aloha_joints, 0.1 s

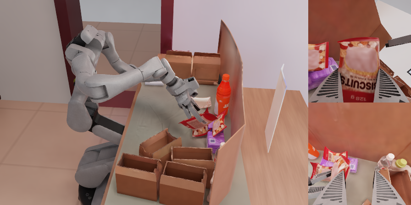R joints 42 -72 -101 -113 140 -47 -53, 612 -251 303, 59 8 -81, 13 -99 0, 84. L joints 50 11 17 -88 -44 47 -31, 609 -139 175, 41 -90 -17, -66 -41 63, 106. Camera 510 -1555 1256, -8 82 -56, 100 10 0
[0.876, 0.194, 0.289, -1.528, -0.765, 0.819, -0.539, 0.88, 0.725, -1.259, -1.770, -1.981, 2.442, -0.813, -0.922, 0.70]

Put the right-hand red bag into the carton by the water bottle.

[1.005, 0.081, 0.197, -1.570, -0.858, 0.808, -0.439, 0.84, 0.724, -1.259, -1.774, -1.987, 2.444, -0.812, -0.925, 0.71]
